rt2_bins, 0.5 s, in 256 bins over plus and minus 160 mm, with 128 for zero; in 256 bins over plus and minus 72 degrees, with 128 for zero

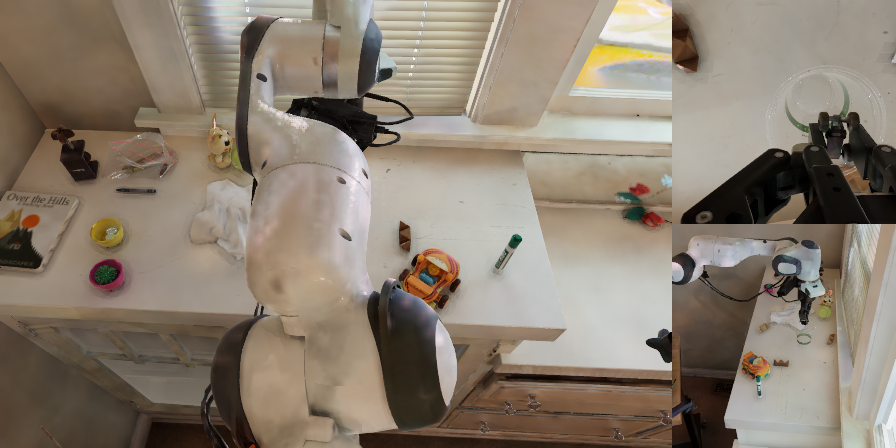R 716 -189 142, -1 0 -100, 55 83 -1, 24. Camera 147 5 775, 55 -18 -82, -30 -95 0

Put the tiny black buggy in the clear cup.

0 126 127 90 128 128 128 254
